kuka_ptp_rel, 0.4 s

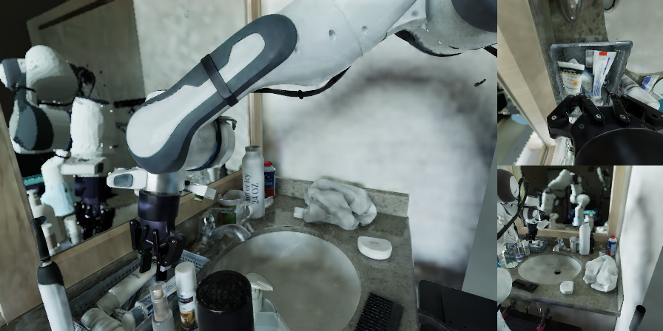R joints 15 30 0 -97 15 132 -87, 662 223 77, 4 21 -98, -100 -3 -5, 45. Camera 274 455 397, 53 -81 -26, -84 -54 -3

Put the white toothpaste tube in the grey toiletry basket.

PTP_REL {A1 -0.81, A2 -6.30, A3 -0.32, A4 -1.66, A5 -0.57, A6 -4.79, A7 0.27}
